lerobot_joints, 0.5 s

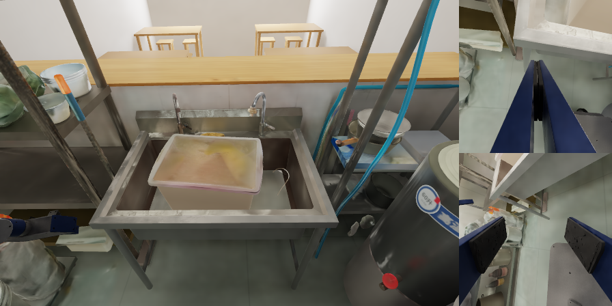R joints -142 83 81 -127 52 39 -12, 274 -86 344, 53 64 -55, 9 -69 -72, 68. L joints -80 -59 83 -118 -33 78 -18, 494 547 371, 48 -6 -87, 13 -98 14, 0. Torso joints 646. Base. Camera 114 -2 1032, 76 4 -65, 3 -100 -2
{"right_j1.pos": -141.6, "right_j2.pos": 82.5, "right_j3.pos": 80.6, "right_j4.pos": -126.8, "right_j5.pos": 51.9, "right_j6.pos": 38.8, "right_j7.pos": -11.6, "right_grip.pos": 80, "left_j1.pos": -80.3, "left_j2.pos": -58.9, "left_j3.pos": 82.5, "left_j4.pos": -117.6, "left_j5.pos": -32.9, "left_j6.pos": 78.4, "left_j7.pos": -17.8, "left_grip.pos": 0, "t1.pos": 646.0, "forward.pos": 0.0, "left.pos": 0.0, "turn_left.pos": 0.0}

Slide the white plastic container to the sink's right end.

{"right_j1.pos": -141.6, "right_j2.pos": 82.5, "right_j3.pos": 80.6, "right_j4.pos": -126.8, "right_j5.pos": 51.9, "right_j6.pos": 38.8, "right_j7.pos": -11.6, "right_grip.pos": 77, "left_j1.pos": -80.3, "left_j2.pos": -58.9, "left_j3.pos": 82.5, "left_j4.pos": -117.6, "left_j5.pos": -32.9, "left_j6.pos": 78.4, "left_j7.pos": -17.8, "left_grip.pos": 0, "t1.pos": 646.0, "forward.pos": 25.3, "left.pos": 3.0, "turn_left.pos": -0.7}
